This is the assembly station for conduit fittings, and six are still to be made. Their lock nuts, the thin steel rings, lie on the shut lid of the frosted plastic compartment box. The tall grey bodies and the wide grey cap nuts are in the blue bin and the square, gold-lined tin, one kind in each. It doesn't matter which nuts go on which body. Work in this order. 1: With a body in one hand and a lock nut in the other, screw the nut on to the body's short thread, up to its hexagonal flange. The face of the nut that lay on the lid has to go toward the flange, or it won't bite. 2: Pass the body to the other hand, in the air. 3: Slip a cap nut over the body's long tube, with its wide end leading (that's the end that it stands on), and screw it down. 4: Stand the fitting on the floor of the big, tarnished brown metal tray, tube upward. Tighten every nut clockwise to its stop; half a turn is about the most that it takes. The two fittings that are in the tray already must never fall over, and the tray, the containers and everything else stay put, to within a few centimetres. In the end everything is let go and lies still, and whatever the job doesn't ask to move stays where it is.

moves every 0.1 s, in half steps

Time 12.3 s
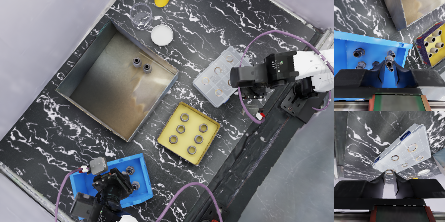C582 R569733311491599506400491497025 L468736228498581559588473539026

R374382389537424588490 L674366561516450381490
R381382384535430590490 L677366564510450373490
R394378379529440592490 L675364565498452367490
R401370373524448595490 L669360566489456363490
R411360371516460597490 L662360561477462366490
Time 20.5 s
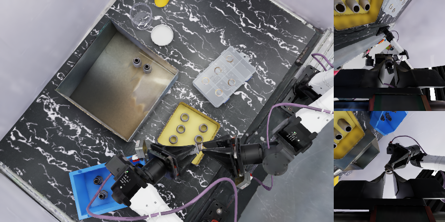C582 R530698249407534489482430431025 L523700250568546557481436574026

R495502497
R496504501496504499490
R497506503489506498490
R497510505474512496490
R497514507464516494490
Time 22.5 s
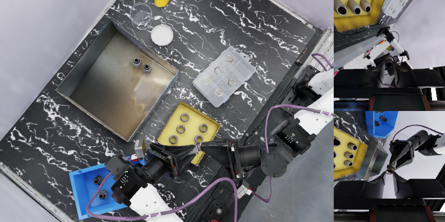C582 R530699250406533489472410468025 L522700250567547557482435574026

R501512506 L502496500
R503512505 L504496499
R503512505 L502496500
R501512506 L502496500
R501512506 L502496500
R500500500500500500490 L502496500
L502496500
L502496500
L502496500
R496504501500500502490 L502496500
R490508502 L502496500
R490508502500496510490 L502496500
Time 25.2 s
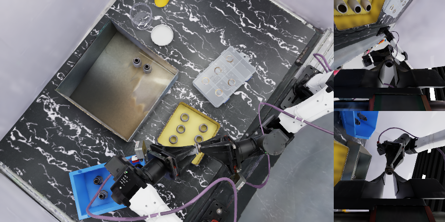C582 R528700249403499475512409460026 L522700250567547557481436575026

R498492500
R498492500
R498492500
R498492500
R492504500475502489490
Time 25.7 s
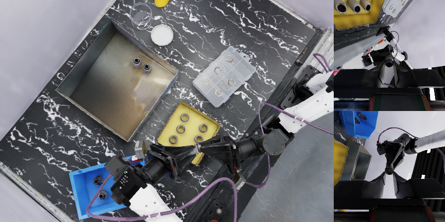C582 R528699249403499475512409459026 L522700250567546557481436575026

R485514497448504477490
R487510495413504469490
R490506492389504462490
R493502489378502460490 L506498499
R495500487376500459490 L508498498
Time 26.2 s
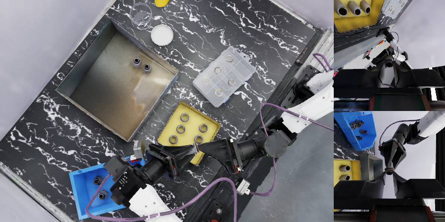C582 R527699249403500476498400509025 L522700250566547558481435574026

R497496486374500459490 L508498498
R497496486374498461490 L508498498
R497494486374498461490 L508498498
R497490486375496463490 L506498499
R497488486373494463490 L506498499
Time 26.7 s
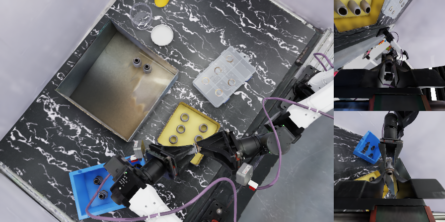C582 R527698249403502477482433572025 L522700250567547558481435574026

R497484486373494465490 L506498499
R499482488373494465490 L506498499
R499480488373494465490 L504498501
R500480492374494467490
R499480494374494467490
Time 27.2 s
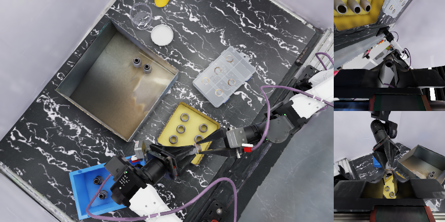C582 R526697250403504475475503597026 L522700250567546558481436574026

R497480497372494470490
R498480498372496472490
R498478498371496474490
R496476501371498474490
R495476503371498474490
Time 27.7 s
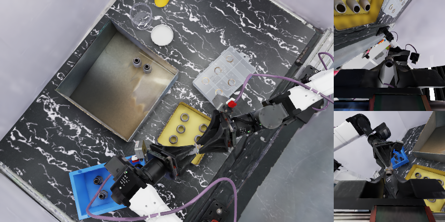C582 R526697251404504473483570569026 L522700250568546558480436574026

R495474505373500474490
R494476508371500474490 L500504500
R492476510371502476490 L498506500
R500500500500500500490 L498506502504502507490
R500500500500500500490 L495508503509504510490
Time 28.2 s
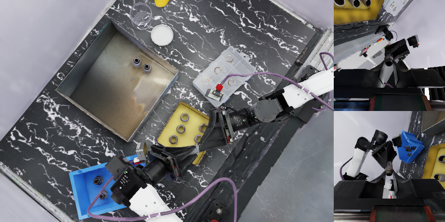C582 R526698251405502470495597524026 L523699249569546557477440576026

R500498500515500503490 L495508503509504510490
L495508503509502510490
L493508504506502509490
R498492498478500495490 L493508504506502507490
R498484498455500490490 L495508503506502507490
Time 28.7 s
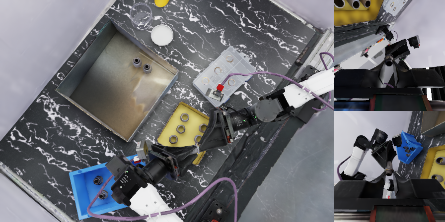C582 R526698252405503470495597525026 L523699250569546557478438576026

R498486498439500485490 L495506503504500507490
R500500500500500500490 L494506501504500507490
R500500500500500500490 L494506501504500507490
R502498498509498504490 L496506501
R503496495 L498504498
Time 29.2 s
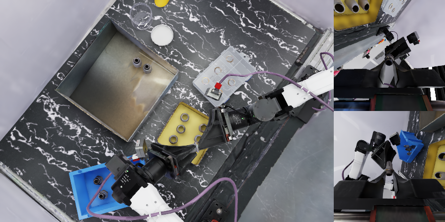C582 R526699253404504471499599516026 L523700250568546557481435574025

R503496493 L498502498
R505494493 L499502496
R505494493 L499502496
R507494494501502506514 L499502496
R509494496500504510514
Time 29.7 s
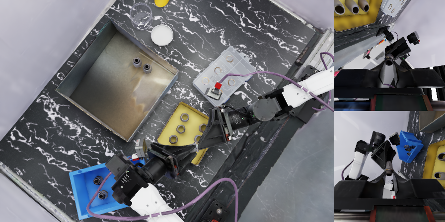C582 R526699253404504471499599517026 L523700250567546558482434573025

R510494500500504510513
R511488502498504511500 L499502496495498497490
R508486500500504508500 L498504498495500497490
R506484499500502508500 L500504498
R505478495498500509500
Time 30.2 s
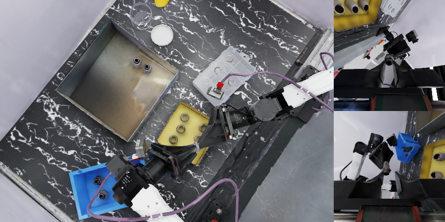C582 R527701254404504473500598518038 L523699250567546558482434573025

R505478495498500509500
R505478495498500509500
R505478495498500509500
R505480497498500509500
R503482497498500509500 L496504501
R503482497497500507500 L495504503
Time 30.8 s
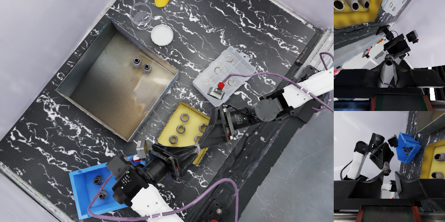C582 R527701254404503474498598518038 L524699250568546557480436575025

R502484498497500507500 L495504503
R502486498 L495504503
R502488498 L497500503
R502492500 L497500503
L497500503
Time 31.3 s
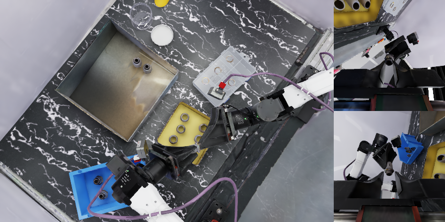C582 R527699253403500474495598517038 L524700250569546557480437575025

L497500503
L497500503
hold
hold
hold
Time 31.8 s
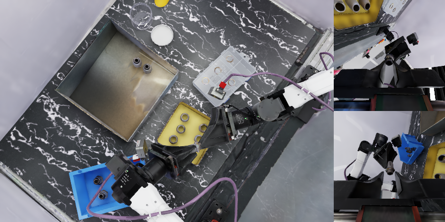C582 R527698254403500474495598517038 L523700250568546557481436575025

hold
hold
hold
R500504498502500498462
R500502498502500498462
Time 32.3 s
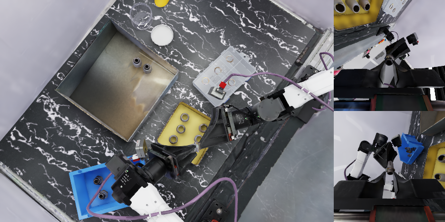C582 R527698254403500474495598517026 L523700250568546557481436574025

R500502498500500498475
R500500498500500500483
R500500498500500500483
R500500498500500500483
R502500502 L502498491498502498524
R507502503 L503494485498504498524
R528504504508498500490 L486492474501506504522
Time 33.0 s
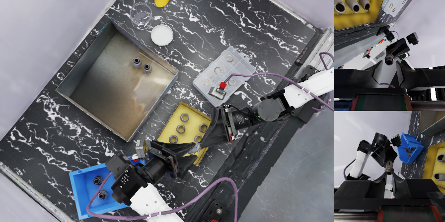C582 R528698253403500474495598517018 L523699250568546556483435574045

R548508505515494503490 L472494467505508511500
R556506510554486522490 L452528478517522549500
R553500515589480541490 L445564494532538585500
R539496520621476561490 L454588515540560614500
R530494524638474573490 L454600531546572631500
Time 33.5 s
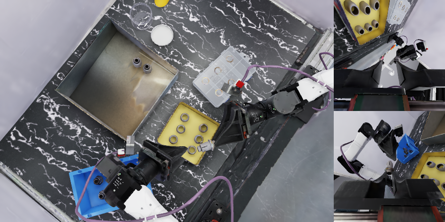C582 R538696256407494465476583550018 L515706248558562553519426565047

R523492528648478583490 L462596548548580637500
R522490524652478590490 L463590556548584639500
R521488522654480598490 L466590557542580632500
R520486524653480604490 L463590562537578627500
R520488524650484609490 L466588565531572618500
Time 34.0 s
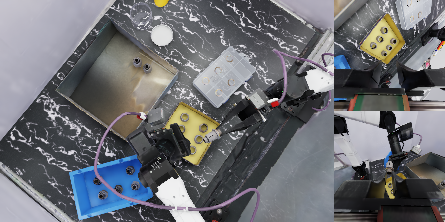C582 R541691262418484446445497584018 L516722257531583547588457519047

R521486522647486614490 L467580569530568612500
R525486519642488617490 L478574565526558597500
R526482517638488620490 L487568558525550582500
R529482518630490622490 L492564547518532551500
R530482516625492623490 L496560536513516528500
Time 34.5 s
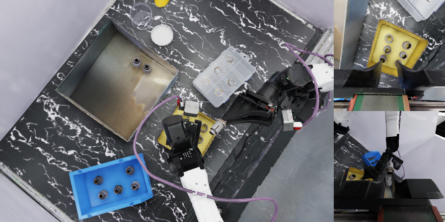C582 R545686267432484428477411541018 L518738264510587548598498482047

R531490518617494619490 L493550524507504513500
R532490515609494617490 L496554511499502506500
R524494523587498595490 L498542502
R514500527568502573490 L500526502
R508506519543502544490 L500518502
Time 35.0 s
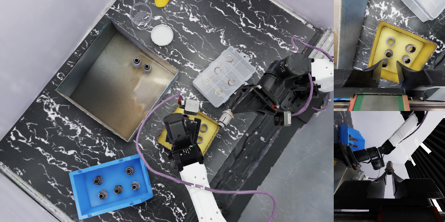C582 R548682273440489421534407487018 L518743266509587548598500482047

R504508509524500525490 L500516500
R502512502512498509490 L500516500
R498514502507498503490 L500516498
R497516505 L500514498
R495516507 L500510500
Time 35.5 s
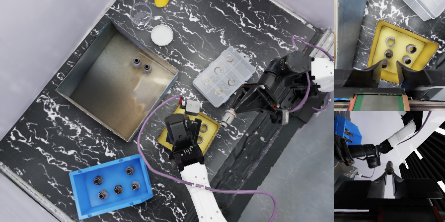C582 R549682273441490420543412480018 L518744266508587548598502481047

R495516507 L498506500
R495514503
R498508500
hold
hold
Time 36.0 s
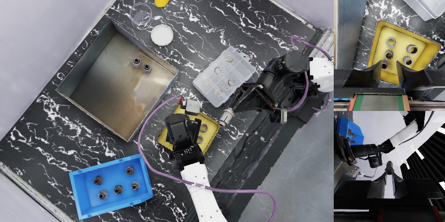C582 R549684273441491420541411479018 L518745266507587549598503481047

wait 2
L500500508503502497500
L500500518508506498500
L499506521508506498500
L501508520508504498500
L503514520505502497500
L504518519505502497500
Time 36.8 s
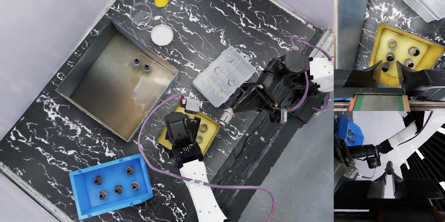C582 R549684273441491420541411479018 L517747268507586550598504479047

L504522518
L506524515
L509520510503502495500
L510516506
L510506506
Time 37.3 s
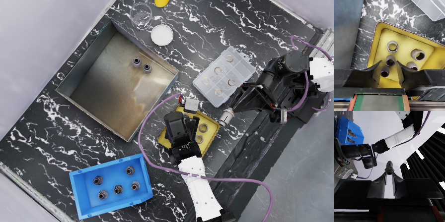C582 R549684273441491420541411479018 L517752269507587549598503479047

L510500506
L508496508
L510496508
L510496506
L510498506
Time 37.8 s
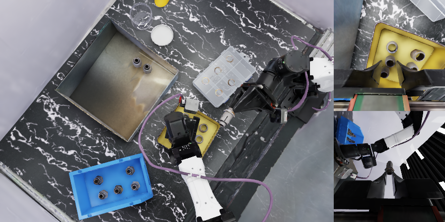C582 R549683273441491420541411479018 L517752269508586550598503479047

L507498503
L505498503
hold
hold
hold
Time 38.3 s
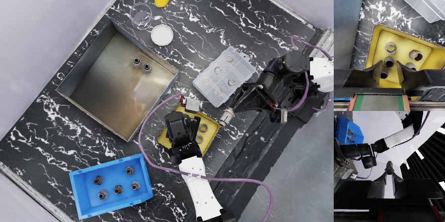C582 R549683273441491420541411479018 L518752270510586551598502478047

hold
L498500500498498500460
L500500500498498500460
L500500500498498500465
L498498500498498500470
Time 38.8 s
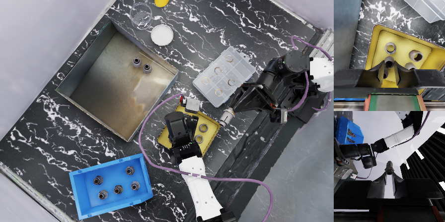C582 R549683273441491420541411479018 L518752270510586551598502478031

L498498498498498500470
L498498500498498500470
L500488490494500499490
L503478479489500498490
L508452480488494492490
L512426483491488490490
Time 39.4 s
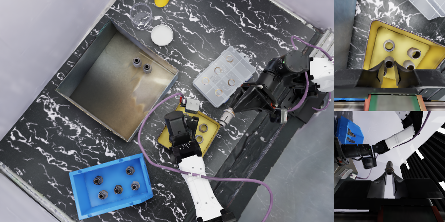C582 R549683273441491420541411479018 L519751267511588546598498480031

L522392489498452464490
L532370487501420440490
L538360479499392416490
L539360473495376399490
L536362467489368388490
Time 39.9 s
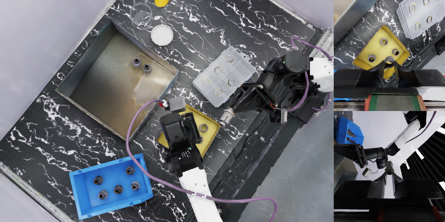C582 R549683273441491420541411479018 L523732267516584552593470520031

L538362467485366380490
L538358469482370375490
L534356470479372373490
L530356469476378370490
L530358469474384368490
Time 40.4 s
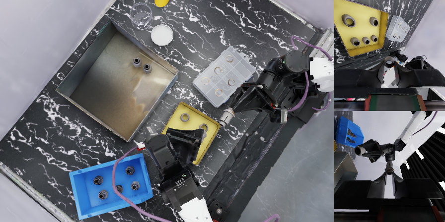C582 R549683273441491420541411479018 L528708261527574562506435575031

L527364467474394370490
L525370468475402372490
R495500503500502500490 L520382471481418389490
R491500506498504500490 L515394474484432405490
R482500494 L513426485495460442490
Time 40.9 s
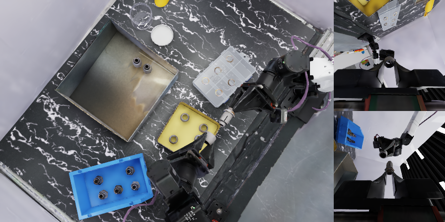C582 R549683273441491420541411479018 L532688257534562570433464565031

R474498483500506500490 L511456495500482473490
R474498475500502498490 L506478499504494491490
R479488472500498502490 L504486499
R482482484 L502486500
R484480491501500506490 L504486499506502501490
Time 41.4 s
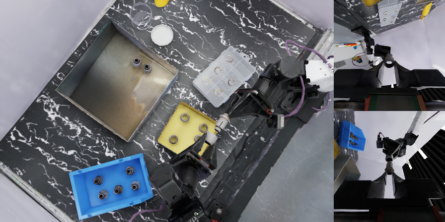C582 R546686270440492420537409481018 L532686256534561572426471560031

R489480496502502508490 L504486499507502503490
R491478496502502508490 L504488499507502503490
R491478496502500508490 L504488499507502503490
R493478495502500508490 L504490499
R493480497502500508490 L502494500
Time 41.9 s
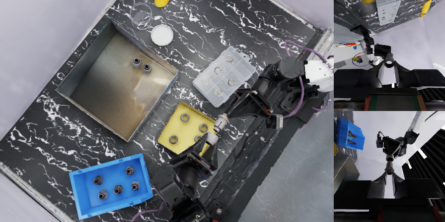C582 R545684270440492420539410480018 L532684256534559573426469560031

R498488498
R498496498
hold
hold
R502494500
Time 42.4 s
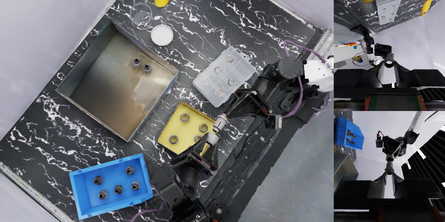C582 R545684269440491420540410480018 L532684256534559573426468560031

R502494500
R502494500
R502496502
R502496502
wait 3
R502500498508498506490
R501502494517496512490
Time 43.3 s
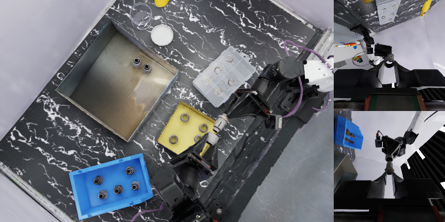C582 R545683269440491420542412479018 L532684256534559573426468560031

R498502492515496511490
R497506486512494506490
R496514484506494499490
R493520485505494493490
R495520487502494491490
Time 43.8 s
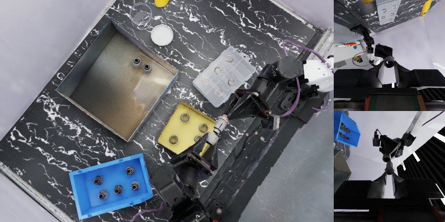C582 R544681268441491420548416475018 L532684256534559573426469560031

R496518491502496491490
R497520495502496491490
R497520495502496491490
R497518495502496491490
R499518494503496493490
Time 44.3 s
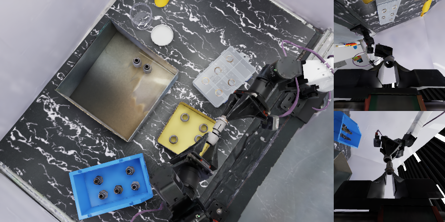C582 R544682268441492419546415474018 L532684256534559573426468560031

R499514496501498496490
R501508496
R502504498
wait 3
R502506502
R504508501
R504508501
R502508502
R502508502
R504508501
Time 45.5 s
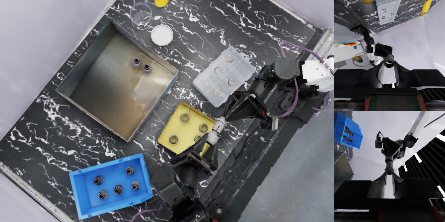C582 R543683267442493419545415474018 L532684256534559573427468560031

R504508501
R504506501
hold
hold
hold
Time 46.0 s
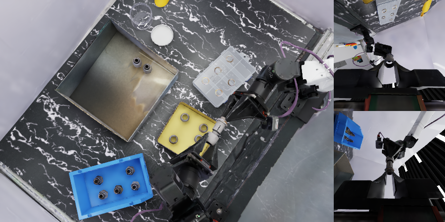C582 R544684267442493419546415474018 L532684256534559573427468560031

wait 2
R493498497500504500490
R488494494498506500490
R487494487
R482492486498506500490
R476492487500508500490
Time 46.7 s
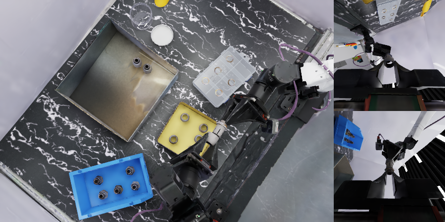C582 R544685265442493419545414475018 L532684256534559573427468560031

R476488485
R473484482
R472486478
R476492475497500495490
R477498479495498489490
